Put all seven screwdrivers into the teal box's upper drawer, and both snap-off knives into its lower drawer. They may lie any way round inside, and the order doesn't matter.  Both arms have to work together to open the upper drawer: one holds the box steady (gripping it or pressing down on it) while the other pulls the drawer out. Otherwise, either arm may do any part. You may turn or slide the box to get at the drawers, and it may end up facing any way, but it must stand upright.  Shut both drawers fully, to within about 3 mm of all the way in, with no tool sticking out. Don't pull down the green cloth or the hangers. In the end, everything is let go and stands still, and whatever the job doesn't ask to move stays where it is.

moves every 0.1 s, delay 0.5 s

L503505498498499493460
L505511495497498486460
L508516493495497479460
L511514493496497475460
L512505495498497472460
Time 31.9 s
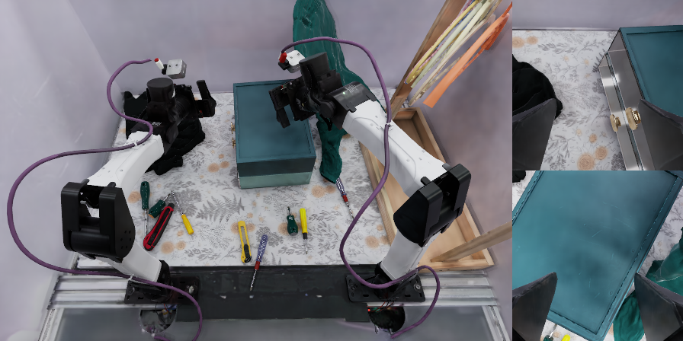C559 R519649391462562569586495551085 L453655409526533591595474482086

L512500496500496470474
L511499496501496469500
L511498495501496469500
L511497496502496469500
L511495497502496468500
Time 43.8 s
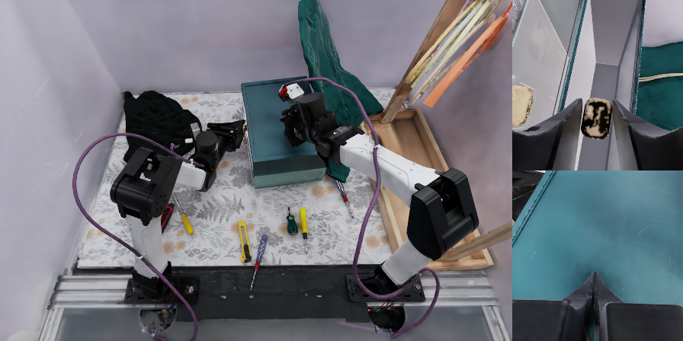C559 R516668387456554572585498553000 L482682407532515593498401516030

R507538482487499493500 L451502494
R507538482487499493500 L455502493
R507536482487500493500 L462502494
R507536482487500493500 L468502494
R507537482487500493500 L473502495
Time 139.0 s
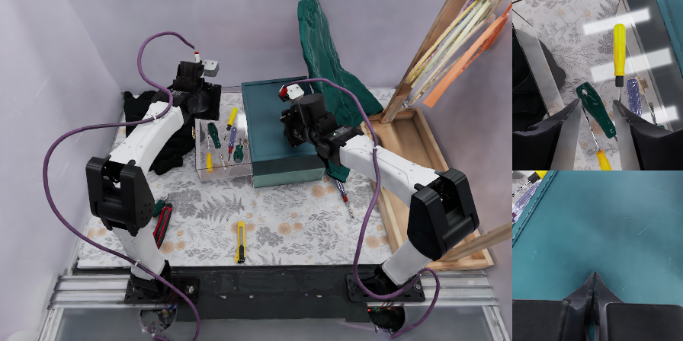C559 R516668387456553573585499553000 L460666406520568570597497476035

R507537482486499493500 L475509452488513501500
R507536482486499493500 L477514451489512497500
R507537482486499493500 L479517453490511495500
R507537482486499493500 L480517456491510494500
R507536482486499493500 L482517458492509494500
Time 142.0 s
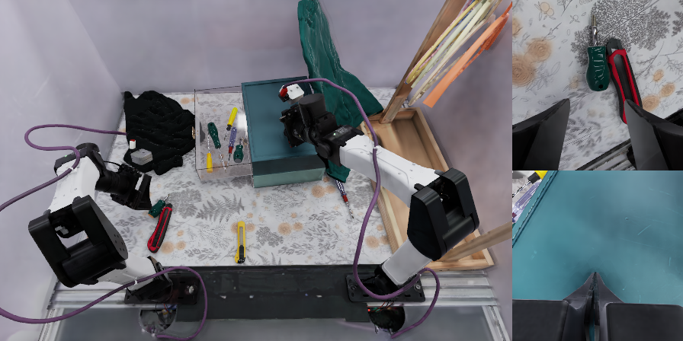C559 R516668387456553573585499553000 L410693344537589527586479453057

R507537482486499493500 L510504496497500494500
R507536482486499493500 L510504496497500493500
R507537482486499493500 L511504495497500493500
R507537482486499493500 L510503495497500494500
R507536482487499493500 L508501495497500495500
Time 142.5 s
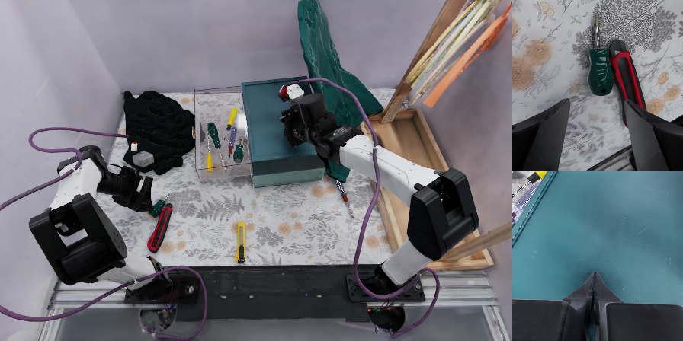C559 R516668387456553573585499553000 L409696344537589527586479453057

R507537482486499493500 L506499497498500497500
R507537482486499493500 L504499497
R507536482486499493500 L502499498
R507536482486499493500
R507537482486499493500
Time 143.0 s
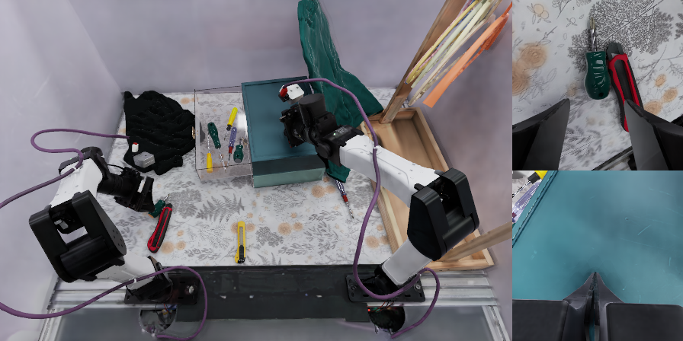C559 R516668387456553573585499553000 L411697344540588526585476453057

R507537482486499493500
R507537482486499493500
R507537482486499493500 L499499501
R507536482486499493500 L499499501
R507536482486499493500
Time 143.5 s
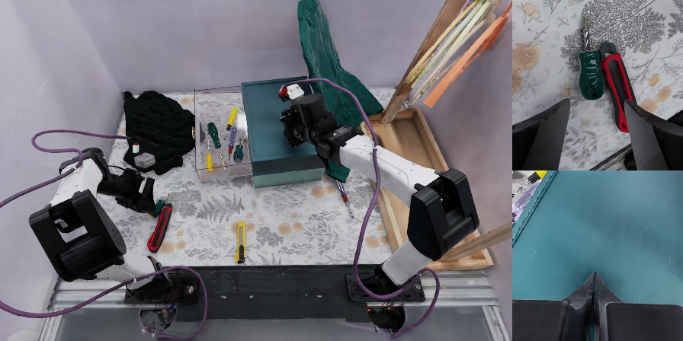C559 R516668387456553573585499553000 L412697343542587525584473453057

R507537482486499493500
R507537482486499493500
R507537482486499493500
R507536482486499493500
R507536482487499493500
R507537482486499493500
R507537482486499493500
R507536482486499493500
R507536482486499493500 L499505500499496497493
R507536482486499493500 L500511499497492493493
R507537482486499493500 L502519499497492492495
R507537482486499493500 L503526500497494493500
R507537482486499493500 L505528501498496495500
R507537482486499493500 L504526504500498497500
R507536482486499493500 L503522505
R507537482486499493500 L503519505
R507536482486499493500 L502516504
R507536482487499493500 L502513504
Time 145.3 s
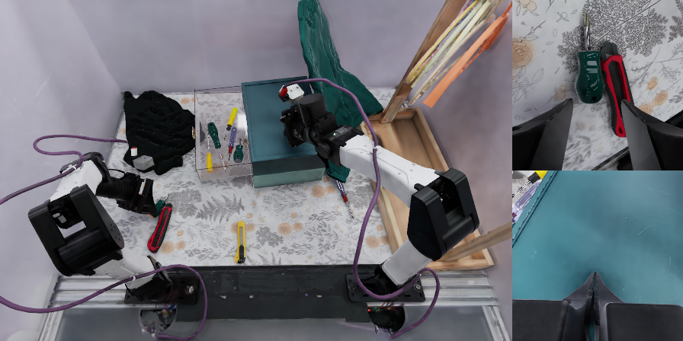C559 R516668387456553573585499553000 L412701342545586523585466460050

R507537482486499493500 L503511503502500498460
R507537482486499493500 L504509502501500498460
R507537482486499493500 L504507501501500498461
R507537482486499493500 L503507500501500498465
R507537482486499493500 L503507500501500498465
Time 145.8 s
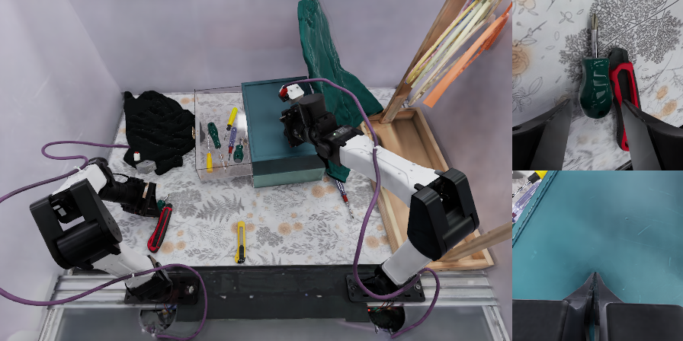C559 R516668387456553573585499553000 L412707342545586524586466462050

R507537482486499493500 L503507500500500498465
R507537482486499493500 L505492499501500499490
R508537482486499493500 L505477499
R507537482486499493500 L514462500508497499490
R507537482486499493500 L522449503514494500490
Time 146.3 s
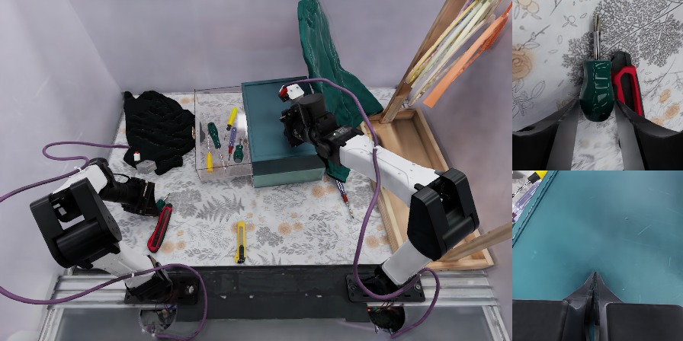C559 R516668387456553573585499553000 L412708343545586525586466462036

R507537482486499493500 L519457505514495500490
R507536482486499493500 L516475501508496497490
R507537482486499493500 L510496497500498495490
R507537482486499493500 L507506495496499495490
R507536482486499493500 L506505496497500496490
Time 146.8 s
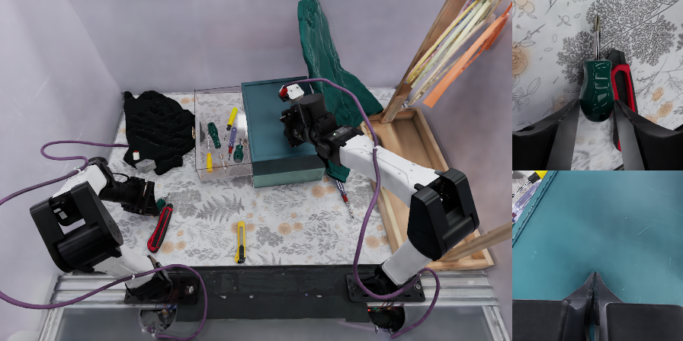C559 R516668387456553573585499553000 L414703343545585528587467462036

R507537482486499493500 L505503497499500497490
R507537482486499493500 L504502498
R507537482486499493500 L503501498
R507537482486499493500
R507537482486499493500
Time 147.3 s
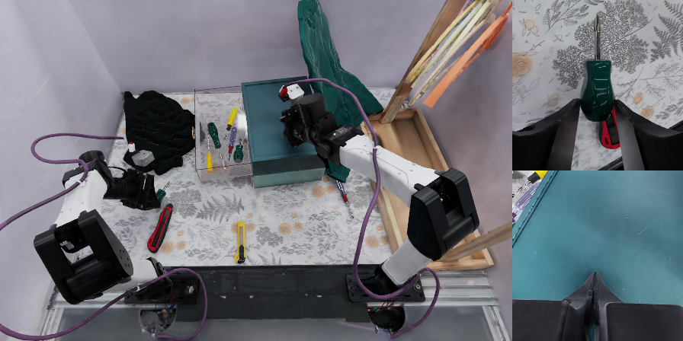C559 R516668387456553573585499553000 L417694344543582539588472462036

R507536482486499493500
R507537482486499493500
R507537482486499493500 L505491503502498502490
R507536482486499493500 L510481505504496505490
R507537482486499493500 L516466510508492509490
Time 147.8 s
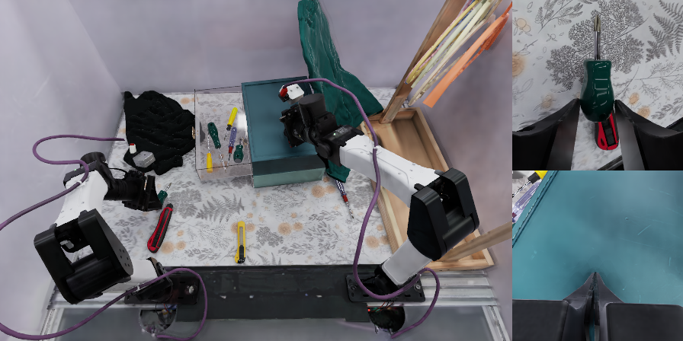C559 R516668387456553573585499553000 L418695344545581538587469462036

R507537482486499493500 L519454514511489514490
R507537482486499493500 L517448517511485517490
R507537482486499493500 L513445522511482519490
R507537482486499493500 L509441528511478520490
R507537482486499493500 L507438531512476521490
R507537482486499493500 L506443530512474519490
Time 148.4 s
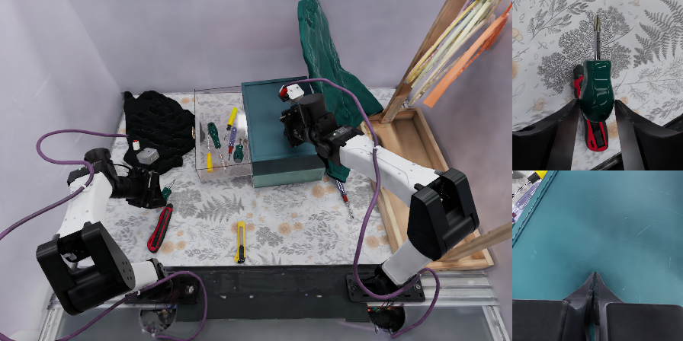C559 R516668387456553573585499553000 L424689344543580541588472462036

R507536482486499493500 L504448530511472517490
R507536482487499493500 L504458533509470515490
R507537482486499493500 L507464537509469513490
R507537482486499493500 L507468537509470511490
R507537482486499493500 L508474539509470508490
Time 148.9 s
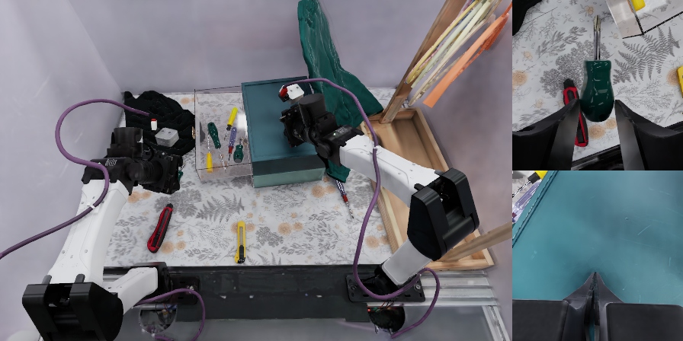C559 R516668387456553573585499553000 L437671349525582552594492468036

R507537482486499493500 L509478542509469505490
R507537482486499493500 L511482542509470504490
R507537482486499493500 L514490540507471503490
R507537482486499493500 L515496538505473503490
R507537482486499493500 L514498535504474502490
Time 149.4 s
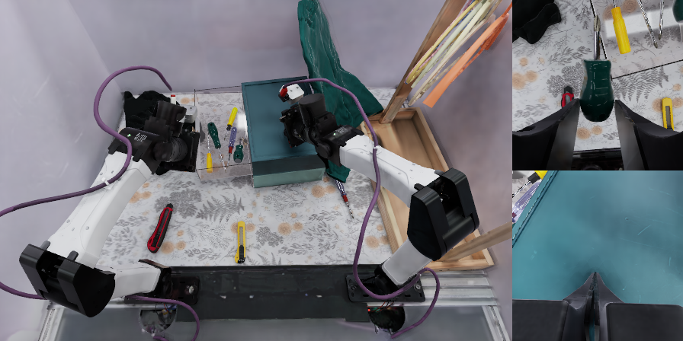C559 R516668387456553573585499553000 L448661358502583556599506488036

R507536482486499493500 L511508526500479504490
R507537482486499493500 L507517517496484505490
R507536482486499493500 L504521509493489506490
R507537482486499493500 L500520507496492505490
R507537482486499493500 L499516507499495504490
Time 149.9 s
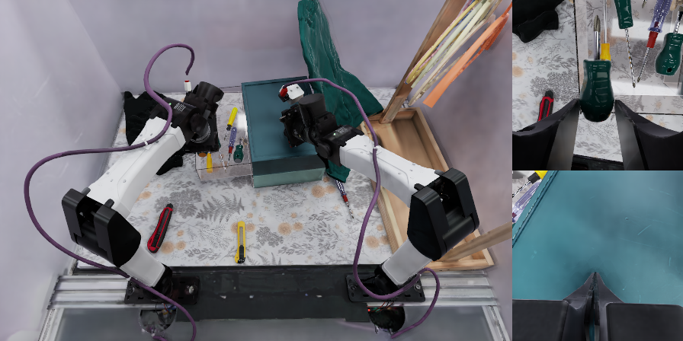C559 R516668387456553573585499553000 L458663371486585551599508514036

R507536482486499493500 L498511507503497503490
R507536482486499493500 L497510507504497503490
R507536482487499493500 L498512509504498503490
R507537482486499493500 L499508511505498503490
R507537482486499493500 L499507513506498503490
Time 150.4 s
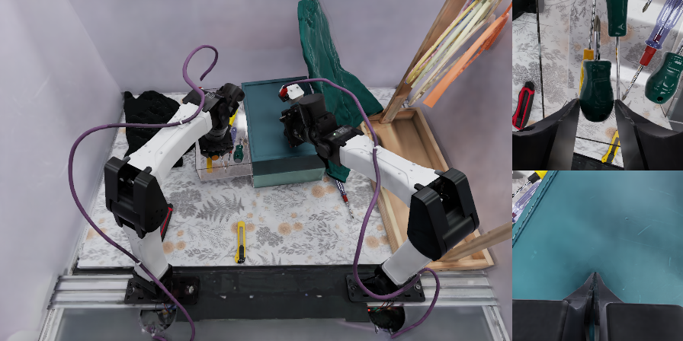C559 R516668387456553573585499553000 L463675374477590536595514526036

R507537482486499493500 L499505512506499503490
R507536482486499493500 L498505512506499503490
R507537482486499493500 L498505512506499503490
R507537482486499493500 L498506512506499503490
R507536482486499493500 L498504512506499504490
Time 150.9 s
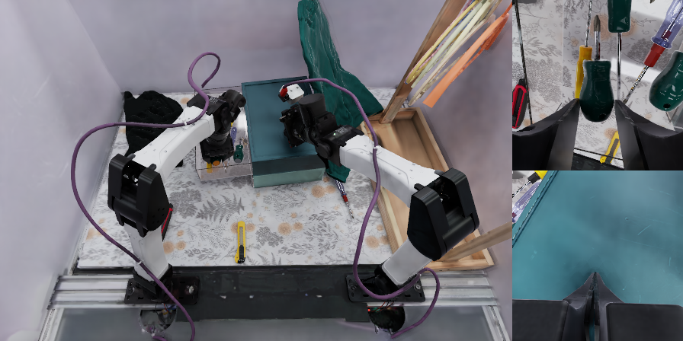C559 R516668387456553573585499553000 L463680372476592532595515527036

R507536482487499493500 L497501512506499504490
R507536482487499493500 L497499512506499504490
R507537482486499493500 L497497512506499504490
R507537482486499493500 L497497511506499504490
R507537482486499493500 L497497511506499504490
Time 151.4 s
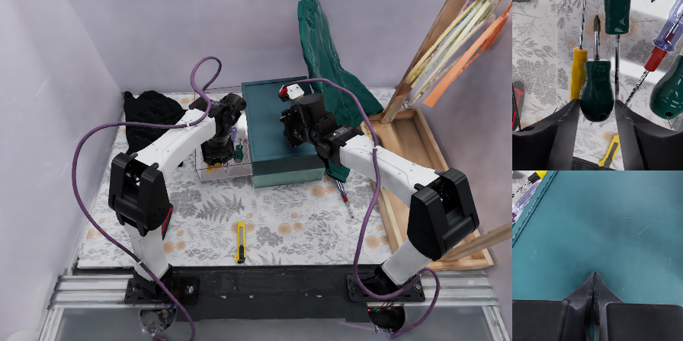C559 R516668387456553573585499553000 L463684372476592532595515527036

R507537482486499493500 L496497511506499504490
R507537482486499493500 L496497509505499504490
R507536482486499493500 L495497507504499503490
R507537482486499493500 L496497504503499502490
R507536482486499493500 L498498502
R507536482486499493500
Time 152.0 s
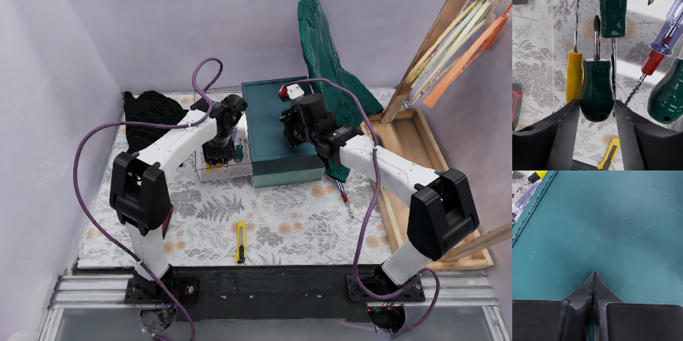C559 R516668387456553573585499553000 L463684373476591533595515527036

R507537482486499493500
R507536482486499493500 L500499498
R507537482486499493500 L500499498
R507537482486499493500 L500499498
R507537482486499493500 L500499498
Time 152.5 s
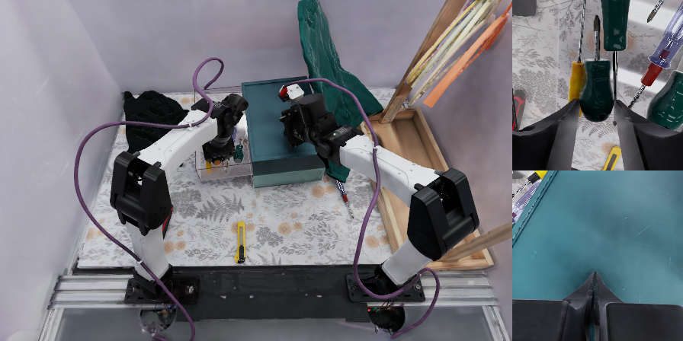C559 R516668387456553573585499553000 L462684376473589537594517529036

R507537482486499493500
R507536482487499493500
R507537482486499493500
R507537482486499493500
R507536482486499493500
R507537482486499493500
R507536482486499493500
R507536482486499493500
R507537482486499493500 L500499499500500499514
R507537482486499493500 L500499499500500499511
R507537482486499493500 L500499499500500499511
R507536482486499493500
R507537482486499493500 L502488500
R507537482486499493500 L502478499
R507537482486499493500 L511463497502496496500
R507536482486499493500 L520450496505494492500
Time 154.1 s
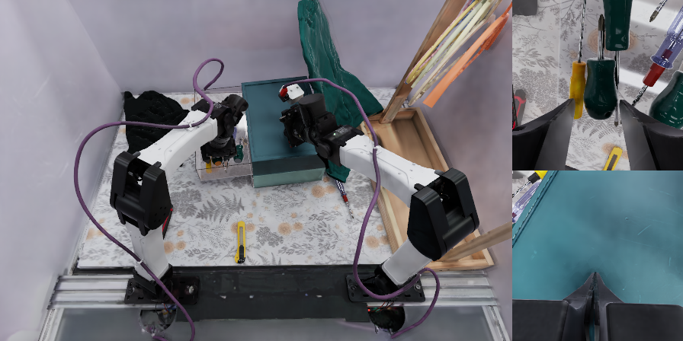C559 R516668387456553573585499553000 L462684376473589537594517529046

R507537482486499493500 L528451491506492489500
R507537482486499493500 L531458484506491487500
R507537482486499493500 L532468478504494484500
R507537482486499493500 L533472476504497481500
R507536482487499493500 L536477474504502478500
